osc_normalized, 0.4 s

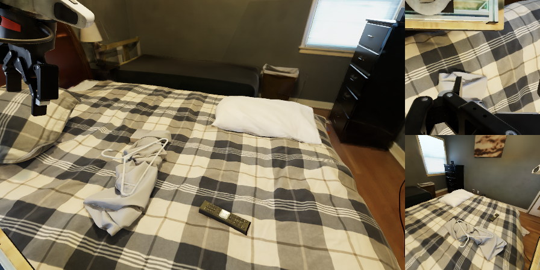R 227 86 487, -25 26 -93, 3 97 26, 88. Camera 98 -388 660, 72 44 -53, 54 -84 4

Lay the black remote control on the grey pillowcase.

[0.166, -0.162, -0.130, 0.002, -0.046, 0.185, -1.00]
